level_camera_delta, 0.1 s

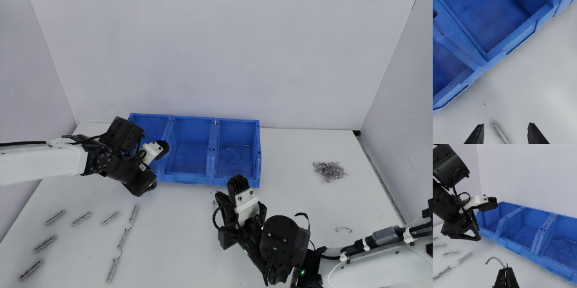R 16 490 395, -54 2 84, 84 -1 54, 3. L -178 586 532, 26 84 47, 73 15 -67, 42. Camera 706, 1 65 76, 100 -2 0

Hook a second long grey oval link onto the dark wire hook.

R500500500500500500499 L436535480465498521501
